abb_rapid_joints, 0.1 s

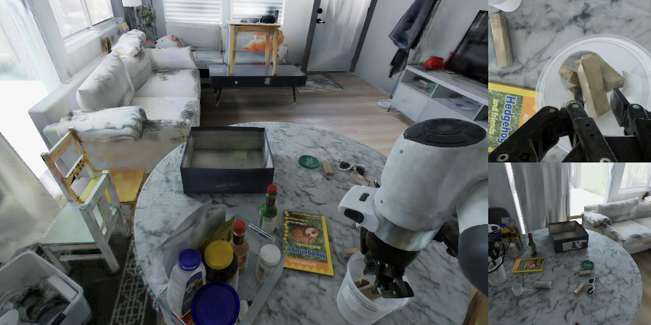R joints 2 -10 12 -156 -4 140 -33, 357 78 124, -11 -11 -99, -77 64 1, 33. Camera 371 443 586, 57 -55 -61, -66 -75 5
MoveAbsJ [2.5,-9.7,12.3,-155.7,-4.3,140.0,-32.8], vmax, fine, tool0;
g_MoveTo 33.3;

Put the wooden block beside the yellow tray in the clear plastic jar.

MoveAbsJ [1.8,-17.7,9.9,-152.8,-3.4,129.5,-37.2], vmax, fine, tool0;
g_MoveTo 45.6;
